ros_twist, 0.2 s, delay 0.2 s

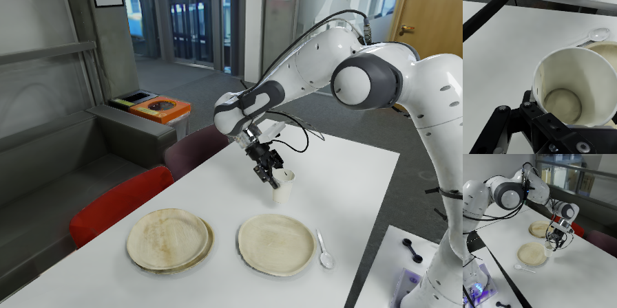R 487 -131 149, -70 -8 -71, -15 99 3, 73. Camera 131 591 727, 53 -67 -51, -78 -62 0

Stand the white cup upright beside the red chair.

twist: {linear: {x: 0.007, y: 0.131, z: -0.001}, angular: {x: 0.01, y: 0.01, z: -0.30}}
gripper: {position: 0.074}
